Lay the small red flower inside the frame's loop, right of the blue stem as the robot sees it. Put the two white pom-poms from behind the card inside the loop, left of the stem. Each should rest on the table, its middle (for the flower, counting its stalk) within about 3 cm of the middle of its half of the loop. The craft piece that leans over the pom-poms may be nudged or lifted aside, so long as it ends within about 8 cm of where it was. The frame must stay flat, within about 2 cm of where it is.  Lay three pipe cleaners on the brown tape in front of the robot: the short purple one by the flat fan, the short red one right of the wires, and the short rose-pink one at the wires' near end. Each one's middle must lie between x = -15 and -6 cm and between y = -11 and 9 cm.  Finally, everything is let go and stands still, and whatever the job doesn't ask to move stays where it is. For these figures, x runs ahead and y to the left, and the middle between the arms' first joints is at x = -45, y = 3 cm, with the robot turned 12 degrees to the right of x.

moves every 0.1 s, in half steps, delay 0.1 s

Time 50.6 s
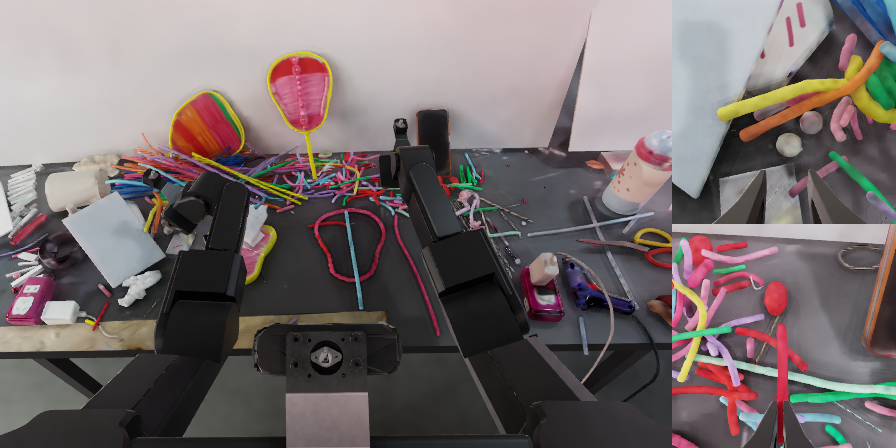C550 R528668425491579560599501512003e560645325 L403673401434572521531500595024e433648323

R438492368507458501497
R437482371510458502497
R437482371510460502497
R437492366507460501497e543532434
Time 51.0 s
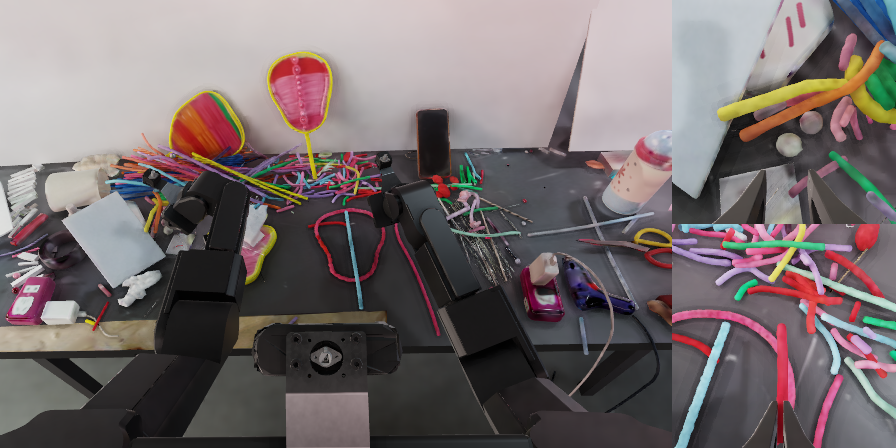C550 R518669400475578558592501538003e567658309 L403673401434572521531500595024e433648323

R434496361505458502497e544524438
R441494360506456499497
R438494359503458501497
R440502363503458501497
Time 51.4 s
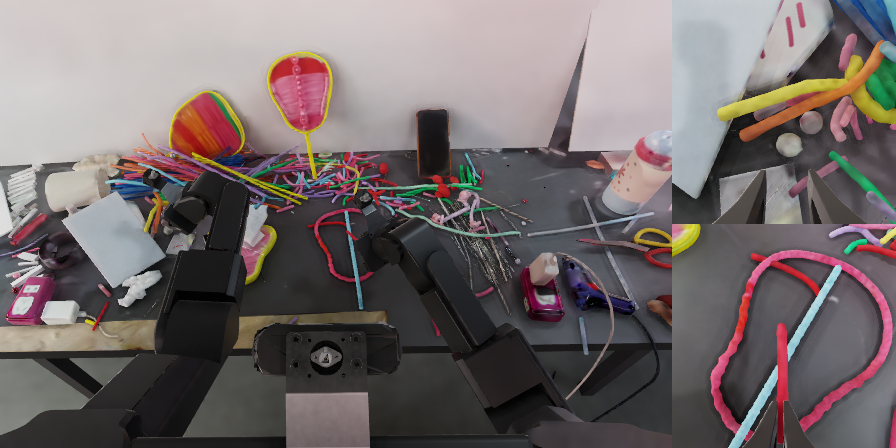C550 R507669375460576551579501561003e574664297 L403673401434572521531500595024e433648323

R440506369503458503497
R460518397501472502497
R469520422501484502497e522502472
R474526439500490500497e519500478
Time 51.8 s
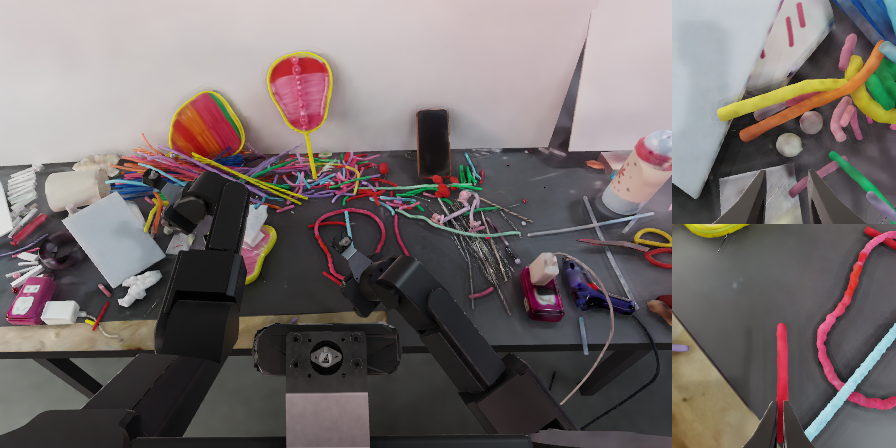C550 R497672355449575542565500576003e577667288 L403673401434572521531500595024e433648323

R480534441501490497497
R479540444498492501497
R478542442497492499497
R483536448497494499497
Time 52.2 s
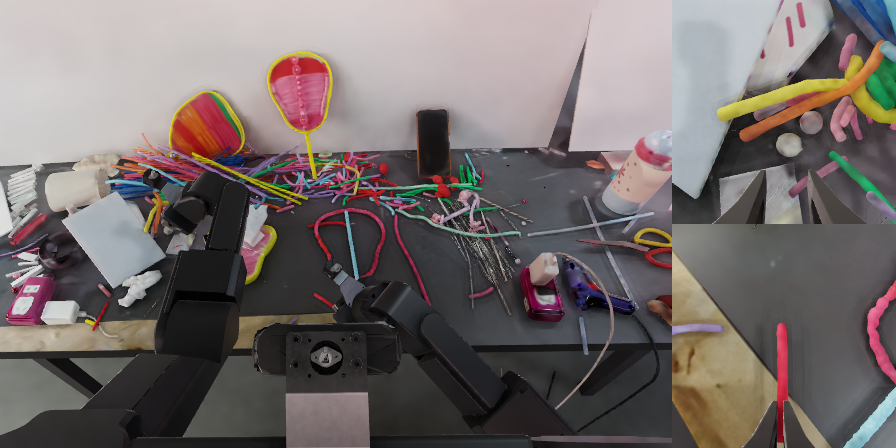C550 R494678347448575541562499579003e579668283 L403673401434572521531500595024e433648323

R482534451498492501497
R489520466500494500517
R494510476497496499517
R498502486497496499514
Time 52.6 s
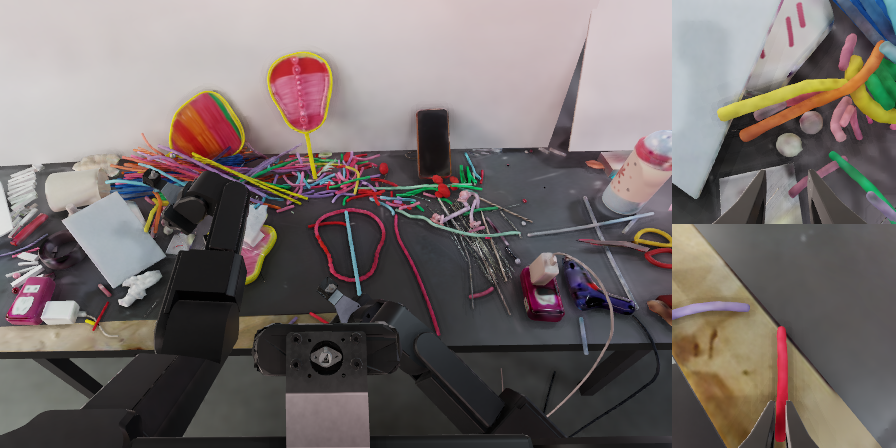C550 R492683342447575540561500580012e579669279 L403673401434572521531500595024e433648323

R496502486
R497502488
R497502488
R497500488
